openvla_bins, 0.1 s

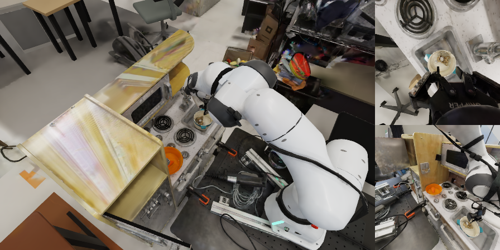R 95 -90 1238, -12 56 82, -42 -77 47, 56. Camera 1027, 0 -57 -82

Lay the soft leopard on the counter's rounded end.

128 130 130 130 120 118 131
